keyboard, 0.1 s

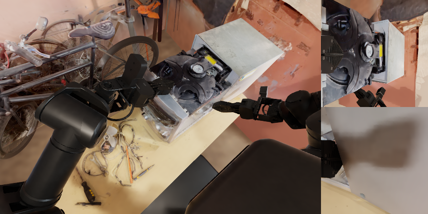R 280 725 337, -75 55 36, 44 82 -36, 0. L 33 481 309, 67 54 51, 59 2 -81, 0. Camera 816, 0 91 42, 100 0 0

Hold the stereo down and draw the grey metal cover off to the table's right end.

R> d1 r1 w1
